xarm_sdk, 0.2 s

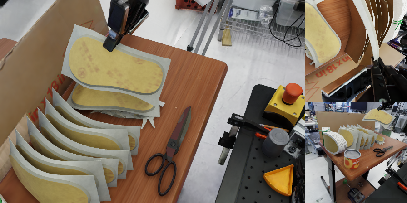R 617 -41 214, 29 65 -71, -1 74 67, 5. Camera 363 353 670, 23 -54 -81, -92 -40 0
arm.set_servo_cartesian([617.2, -40.6, 214.2, 136.4, 12.8, 168.9])
arm.set_gripper_position(46)

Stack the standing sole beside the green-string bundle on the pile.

arm.set_servo_cartesian([614.9, -72.0, 199.0, 132.0, 10.8, 169.0])
arm.set_gripper_position(0)
